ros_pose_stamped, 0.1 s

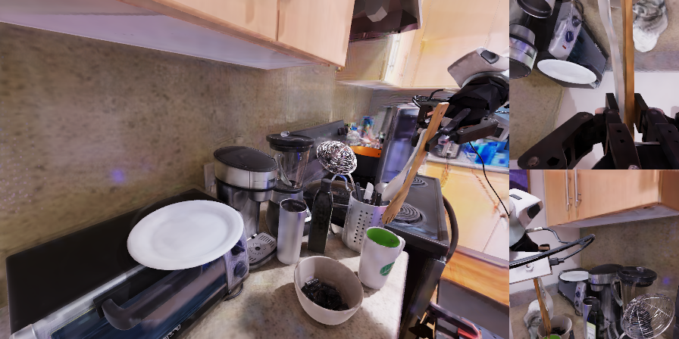R 329 -44 404, 42 69 -58, -90 39 -19, 17. Camera 318 493 486, 62 -71 -34, -75 -66 2
pose: {position: {x: 0.3295, y: -0.0441, z: 0.4045}, orientation: {x: -0.523, y: 0.720, z: 0.177, w: 0.420}}
gripper: {position: 0.0169}

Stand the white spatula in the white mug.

pose: {position: {x: 0.3263, y: -0.0367, z: 0.3971}, orientation: {x: -0.528, y: 0.702, z: 0.184, w: 0.440}}
gripper: {position: 0.0002}
